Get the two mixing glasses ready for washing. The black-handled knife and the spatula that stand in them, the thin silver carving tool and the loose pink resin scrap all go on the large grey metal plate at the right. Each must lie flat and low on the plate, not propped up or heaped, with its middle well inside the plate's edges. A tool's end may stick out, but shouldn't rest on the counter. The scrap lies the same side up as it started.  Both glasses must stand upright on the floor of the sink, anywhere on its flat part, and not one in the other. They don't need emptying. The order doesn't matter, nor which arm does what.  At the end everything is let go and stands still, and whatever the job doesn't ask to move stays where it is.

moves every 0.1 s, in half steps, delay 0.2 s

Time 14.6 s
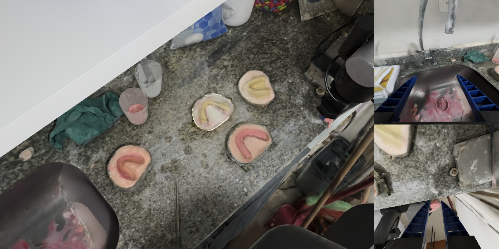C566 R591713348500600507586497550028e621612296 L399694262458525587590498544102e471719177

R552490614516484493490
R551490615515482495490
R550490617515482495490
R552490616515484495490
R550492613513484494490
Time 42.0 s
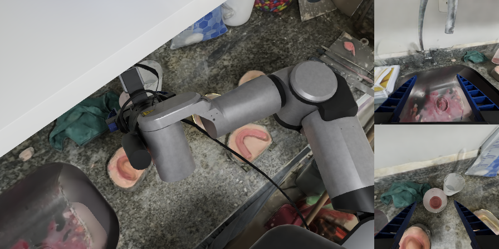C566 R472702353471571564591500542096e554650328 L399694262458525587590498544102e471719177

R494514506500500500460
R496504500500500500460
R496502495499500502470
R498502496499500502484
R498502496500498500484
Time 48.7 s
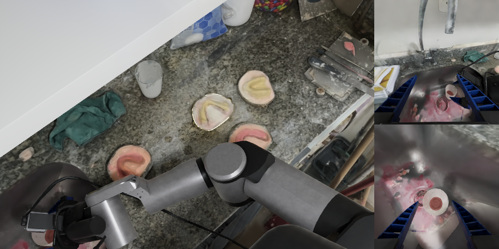C566 R414747285431572501501500600085e523675301 L399694262458525587590498544102e471719177

R519406558510500483506
R532416572507504483500
R556424582505506484500
R573428582498506487500
R582436585497508489500
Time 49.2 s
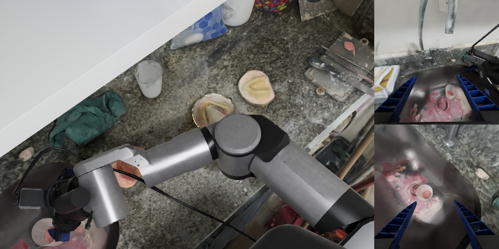C566 R422729296442581505500494600096e525662308 L399694262458525587590498544102e471719177

R587442586496510491500
R591444581493508491500
R594448585493510491500e573486541
R593450587493510491500e570492534
R591450581492510493500
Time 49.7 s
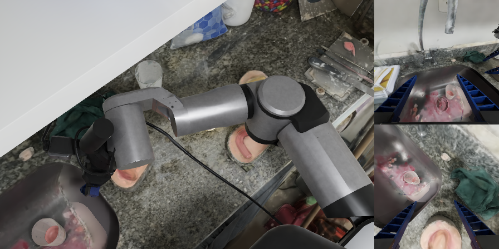C566 R446713319453588506508498600096e542651322 L399694262458525587590498544102e471719177

R587448588495512493500
R588450591495510493500
R582446597496512495500
R579444602498512496500
R570444606501512498500e526486504
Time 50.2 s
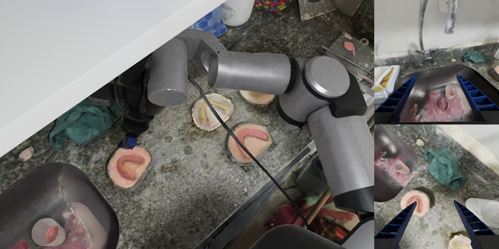C566 R469701340460592504516503599096e558647329 L399694262458525587590498544102e471719177

R563444611504512500500e513486501
R547458597502510501500
R539468592502512501500
R514498559501508503500
R496526530
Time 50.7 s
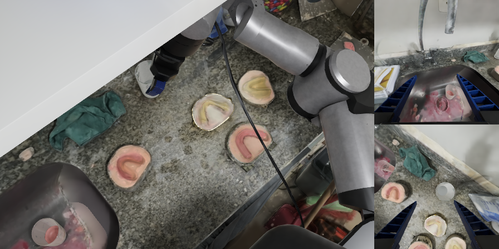C566 R485690367463592509524501597096e562643329 L399694262458525587590498544102e471719177

R487538511
R487536506
R492520502
R498508499
hold
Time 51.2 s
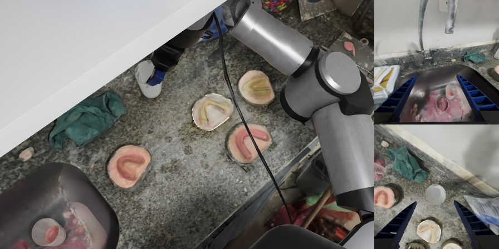C566 R484695373462592510527501596096e559644329 L399694262458525587590498544102e471719177

hold
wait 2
R495510504
R491520504
R482544503
R475558504
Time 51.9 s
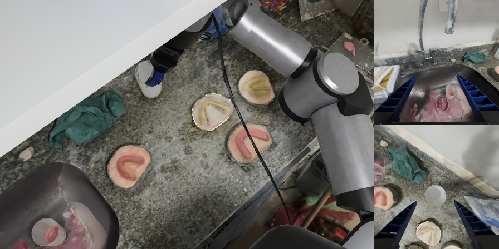C566 R483697374462592510527501596096e559645329 L399694262458525587590498544102e471719177

R480552502
R486538501
R493518500501500498460
R498508499501500498460
R498500499500500500470
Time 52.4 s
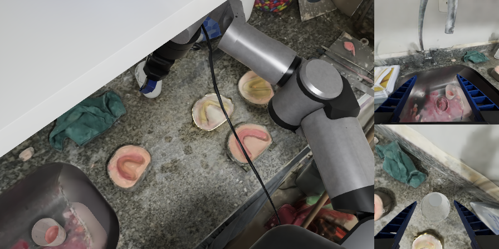C566 R479707375462592510527500596089e554649328 L399694262458525587590498544102e471719177

R498500499500500500484
R498500499500500500484
R498500499500500500484
R498480499
R498458499
R498444499
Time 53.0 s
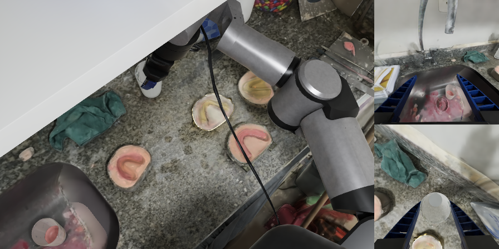C566 R479707375463592510527500596069e554649328 L399694262458525587590498544102e471719177

R497444498
R497464498
R497486498
hold
hold
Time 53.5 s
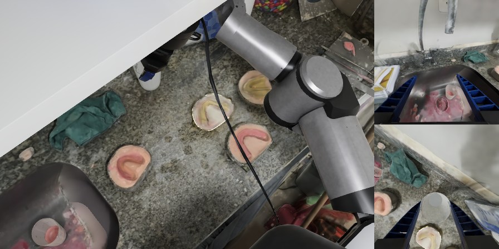C566 R479697375463592511527500596069e552644327 L399694262458525587590498544102e471719177

R494490490
R490482482499496502490
R469470454499490502490
R455462430500486500490
R437460403502480501490
R430464390502478501490
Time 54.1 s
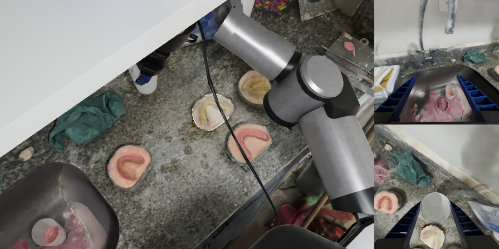C566 R475694368462592509524500597069e551643326 L399694262458525587590498544102e471719177

R427480383500476500490
R427492383500474500490
R429506384500474500490
R431512385500476500490e447518471
R430518387502476501490e443522467
